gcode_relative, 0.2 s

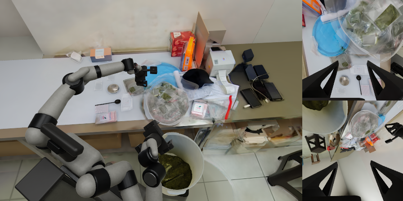R 277 -256 388, 80 -1 -61, 30 88 37, 89. L 600 59 231, 34 -20 -92, -82 -55 -18, 76. Camera -61 -409 1140, 49 32 -81, 54 -84 0

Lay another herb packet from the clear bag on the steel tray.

T2 G91 G1 X-3.6 Y-28.2 Z12.3 A-3.5 B0.4 C6.9 S77.5
